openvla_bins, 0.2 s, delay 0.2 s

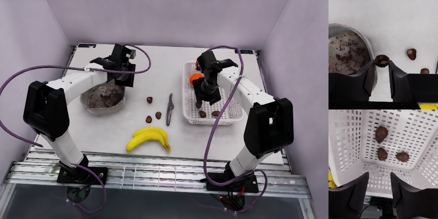R 177 -29 838, -2 26 97, 98 -17 7, 46. L -168 -123 902, 11 -8 99, 98 15 -10, 30. Camera 821, -1 -52 -85

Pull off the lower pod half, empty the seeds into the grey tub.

129 135 139 127 125 124 141 148 128 140 144 130 129 81
